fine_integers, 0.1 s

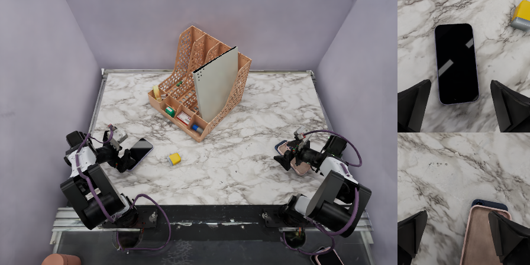R 254 -305 78, 66 62 -42, 69 -72 2, 84. L 237 338 81, 56 -58 -59, -69 -73 5, 82. Camera -168 52 958, 50 -1 -87, 0 -100 1
25432,-30524,7831,-21906,-9004,-14070,8443,23734,33781,8081,23412,-8971,11576,8190

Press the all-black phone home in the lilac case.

25031,-26729,7466,-21527,-9725,-13390,8305,23809,33968,7441,24501,-8539,9445,7693
